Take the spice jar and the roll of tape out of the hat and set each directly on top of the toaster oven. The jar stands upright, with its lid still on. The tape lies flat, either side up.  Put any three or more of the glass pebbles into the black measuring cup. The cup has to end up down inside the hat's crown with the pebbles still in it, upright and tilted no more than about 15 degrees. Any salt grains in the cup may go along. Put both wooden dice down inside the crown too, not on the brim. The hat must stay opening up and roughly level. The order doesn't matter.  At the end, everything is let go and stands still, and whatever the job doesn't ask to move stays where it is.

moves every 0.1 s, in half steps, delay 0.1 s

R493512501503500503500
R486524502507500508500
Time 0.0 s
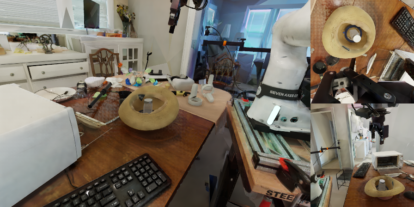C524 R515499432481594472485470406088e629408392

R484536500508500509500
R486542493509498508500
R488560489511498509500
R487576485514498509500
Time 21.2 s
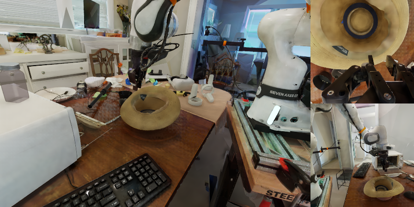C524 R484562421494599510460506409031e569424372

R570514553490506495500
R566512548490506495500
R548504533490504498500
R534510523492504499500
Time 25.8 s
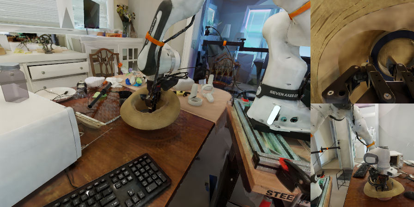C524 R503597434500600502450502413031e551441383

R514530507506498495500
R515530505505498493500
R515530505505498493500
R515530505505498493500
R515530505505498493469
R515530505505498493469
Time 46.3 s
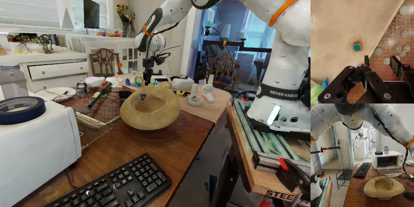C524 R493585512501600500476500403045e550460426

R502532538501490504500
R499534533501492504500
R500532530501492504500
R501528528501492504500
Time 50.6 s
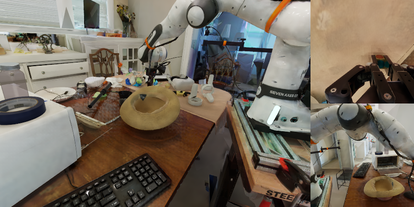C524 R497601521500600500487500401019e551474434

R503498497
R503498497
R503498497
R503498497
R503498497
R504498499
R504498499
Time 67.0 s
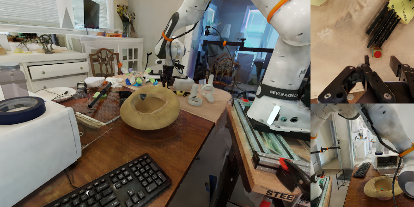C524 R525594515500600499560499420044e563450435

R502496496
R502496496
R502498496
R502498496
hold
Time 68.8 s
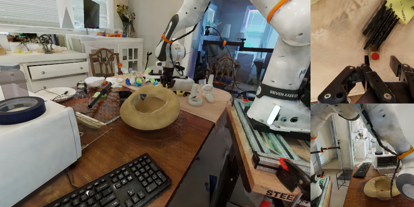C524 R526597513501600500560499420044e562451436

R487530519503502503500
R491522514500502503500
R489516512
R491516514
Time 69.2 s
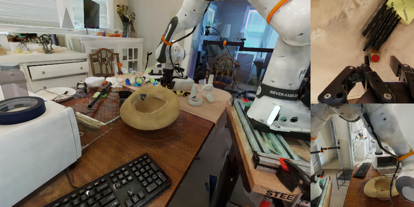C524 R526599513502600500560499420044e561453436

R491516514
R491516514500502503460
R491516514500502503460
R491516514500502503460
R491516514500502503468
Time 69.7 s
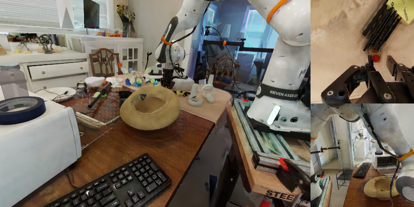C524 R526599513501600500560499420028e561453436

R492514509500500503477
R495512507500500503482
R497512503498500501482
R499512498498500501482
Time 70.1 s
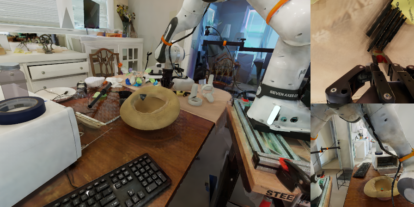C524 R525599515500600500560500420018e562454437

R499512498
R500512497
R500512497
R500512497
R500512497
R500512497
R500512497
R500512497
R500512497
R500512497
R500512497
R500512497
R503498492497498497490
R508486488495498497490
R505448482495500497490
R504412478496502495490
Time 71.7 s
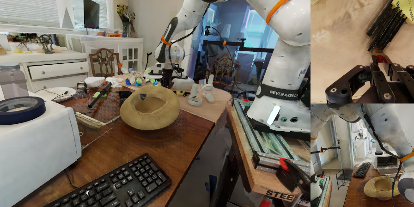C524 R525599515500600499559499419018e562453437

R497380454499512496490
R490360429500522497490
R489376400500530497490
R493398383499532496490
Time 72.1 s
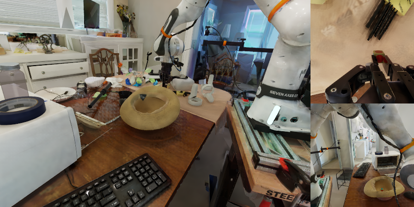C524 R521587513499600499553499415018e563447432

R502424384499530496490
R507438387499532496490
R508444391499534496490
R508444397500532497490
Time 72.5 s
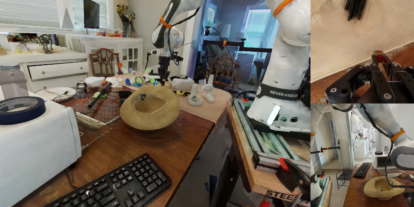C524 R517577499500600498538499408018e564437421

R505442397502534496490
R502440397502534496490
R502442400503532497490
R502442397502532499490
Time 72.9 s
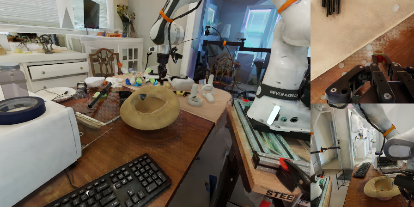C524 R513571486501600498521498402018e565431413

R504442398502534499490
R505444403502534499490
R505444400500534500490
R504444398500534500490
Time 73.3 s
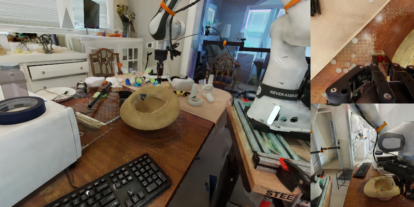C524 R509565474501600499504499400018e568425405

R505446400500532500490
R504446398500532500490
R504446395499534498490
R505448397497534500490
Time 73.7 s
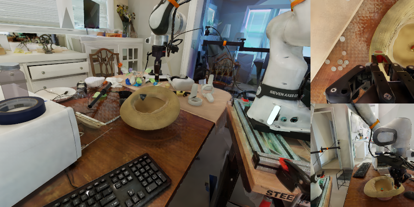C524 R506559461501600500487500401018e573420399

R504450395497534500490
R504452395497534500490
R505456403497532500490
R503462401498532501490
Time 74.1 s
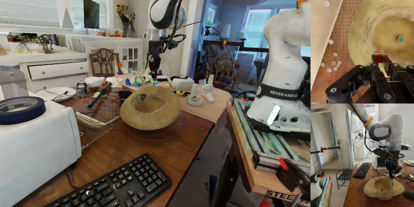C524 R501554448501600501469501405018e578417395

R501470401498534501490
R498486401497534503490
R494502399498536504490
R497530412498530504490
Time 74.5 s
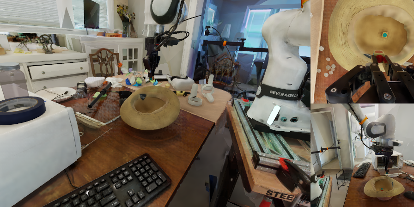C524 R497551436500600501453500412018e582415392

R497552420498528504490
R499568432498524504490
R502586453501518502490
R505598469503512500490
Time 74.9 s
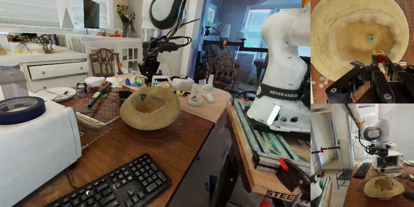C524 R495556424498600499441498419018e579416389

R506602479502508499490e431542486
R508606491e429548496
R507604499
R502600506
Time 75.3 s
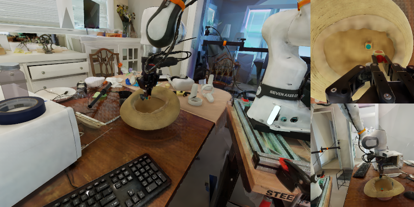C524 R495571420499600500437499423018e569422386

R501596507
R498590507
R497580505
R497566505
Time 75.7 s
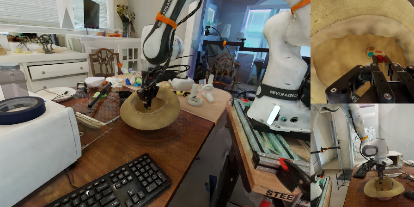C524 R496585420499600500436499424018e560430387

R497548505503494503490
R498536504503494503490
R500528506500494503490
R501524504
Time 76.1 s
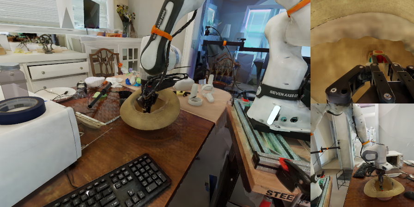C524 R495593420499600500436499424018e555435388

R505526506
R505532506
R507534505503494500490
R514534504503494497490
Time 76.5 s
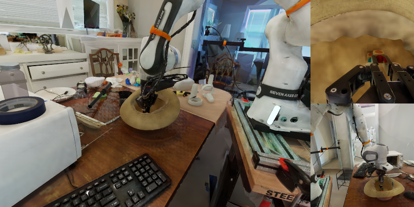C524 R495593420498600498435497424018e554436390

R520534501503494495490
R520534501503494495516
R520534501503494495516
R520532501503494495516
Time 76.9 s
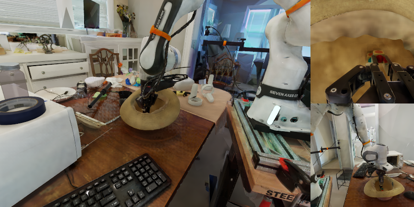C524 R495594420498600498435497424022e554436390

R515526502503494497509
R504508505
R497492503
R494484500
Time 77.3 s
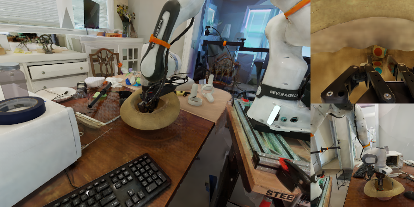C524 R498600420501600500437500422034e551440390

R496484498
R502484499
R504486499
R507488499
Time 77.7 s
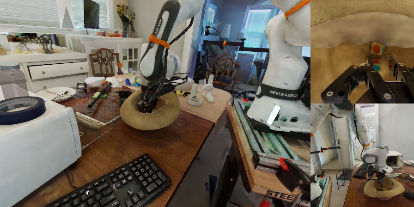C524 R496599420499600500438500422034e551439389

R510492499
R511496498
R510498499
R507500499
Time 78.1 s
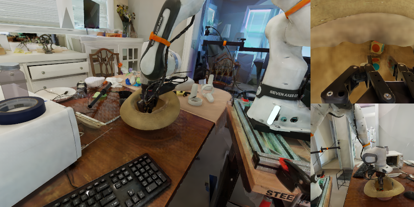C524 R497598420499600500437499422034e552438389

hold
hold
hold
hold
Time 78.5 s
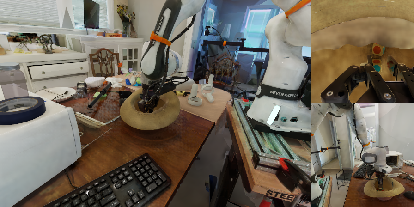C524 R497598420500600500437499422034e553438389

R504488499499500496500
R510474496499500493500
R510442496498500494500
R507412496
R506382510
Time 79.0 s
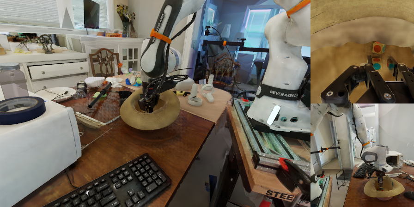C524 R498594420501600500438500421034e555435388

R509364522
R508366549499506498500
R508376570499508498500
R509410586500508500500
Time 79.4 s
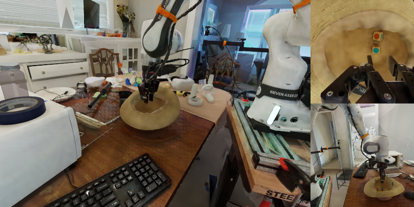C524 R497576425501600499439500421034e564426387

R506438591502508499500
R501462592502506499500
R497478596
R491484601502502496500
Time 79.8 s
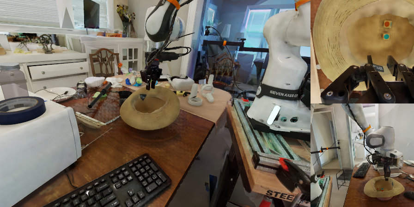C524 R498566438499600498436498424034e571421392

R489488606
R487492610
R486498614505500496500
R486502614505500496500
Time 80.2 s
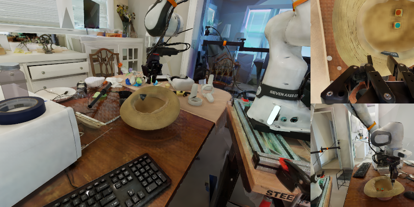C524 R498562451498600498434497425034e571421396

R484510615
R483516614503502495500
R480520614
R476536609503502497500
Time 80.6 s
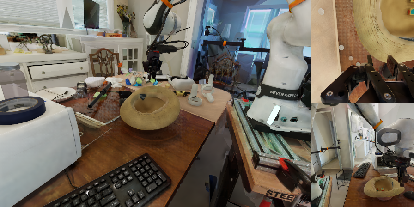C524 R499561466498600499434498425034e568424401

R476550606
R474560600503502500500
R476580588
R477594576
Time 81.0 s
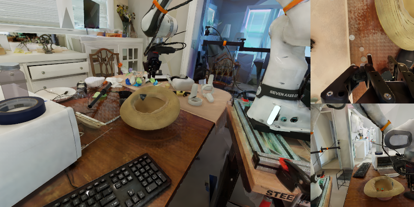C524 R498564479497600501433499426034e563430406

R479602567
R478612554
R479618545
R478618538
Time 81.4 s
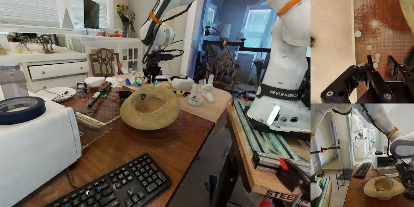C524 R498575486498600500432499426034e557438412

R478594530
R480586526
R480576520
R482570519
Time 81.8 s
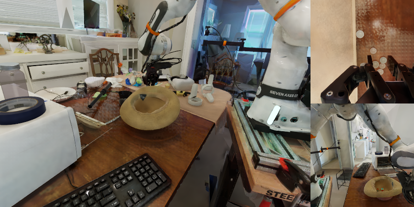C524 R497587488499600500433500426034e552447415

R483566517
R485562516
R485556516
R486552515
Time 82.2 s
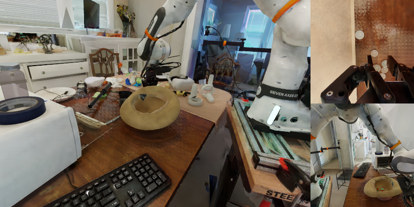C524 R497593488499600501433500426034e550451417

R486548515
R486542515
R492536509500502500500
R497532505497502497500
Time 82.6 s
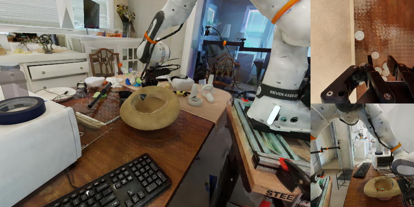C524 R497596489499600501433500426034e549453417

R497528505
R497526505
R495524507
R495524507
R495524507
R497524505
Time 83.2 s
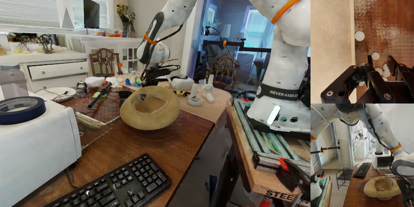C524 R497597489500600500433500426034e549454418

R497524505
R497518505
R497510503
R496502501
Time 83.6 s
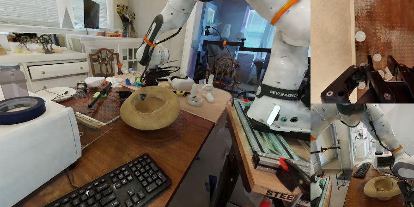C524 R497600489500600500433500426034e548456419

R497496500
R500494497
R503496497
R505496496
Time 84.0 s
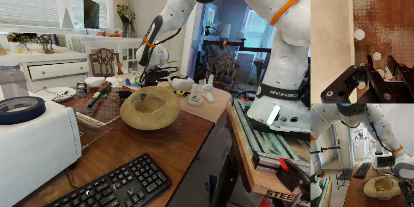C524 R496600490500600499432500427034e548457419

R505496496
R503496497
R503496497
R503496497
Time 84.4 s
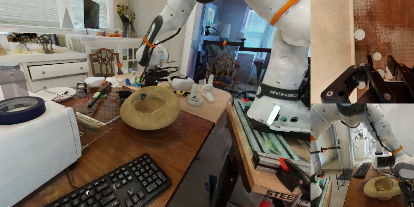C524 R496600490500600500432500427034e548457419

R503496497
R503496497
R503496497
R503496497
R503496497
R503496497
R503498497
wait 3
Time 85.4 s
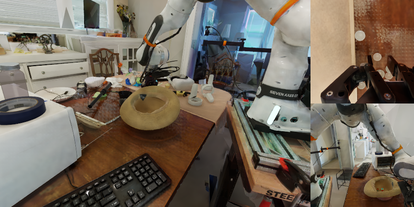C524 R496600489501600499432500427034e549456419

hold
R498506504
R498510507
R498510510
R495516512
R493520514
R493520514
R492526515
R492530515
R492534515
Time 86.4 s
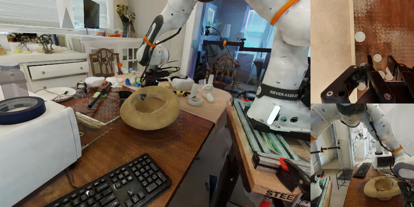C524 R497600489501600499432500427034e549457419

R490536516
R489538518
R487538519
R486538520
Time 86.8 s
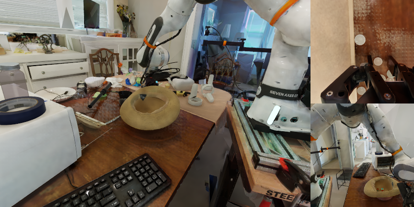C524 R498602488501600498432499427034e548458420

R484538522
R484538522
R484538522
R486538520
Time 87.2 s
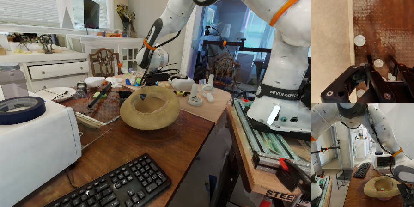C524 R497604489501600498432499427034e548459420

R486538520
R500500500500500500500
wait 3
R500500500500500500466
R500500500500500500466
R500500500500500500468
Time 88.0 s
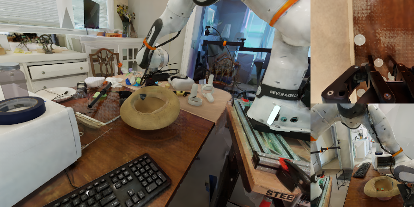C524 R497604489501600498432499427027e548459421

R502502499500500500478
R502502499500500500485
R500502500500500500485
R500502500500500500485
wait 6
